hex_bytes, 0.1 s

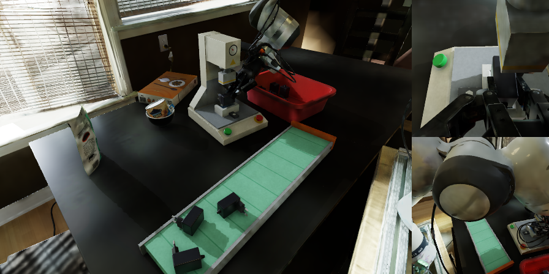R 82 413 846, -64 64 -42, -54 1 84, 28. Camera 535, -3 59 81, 100 4 0

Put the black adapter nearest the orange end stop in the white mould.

7F4803807800800800FFF
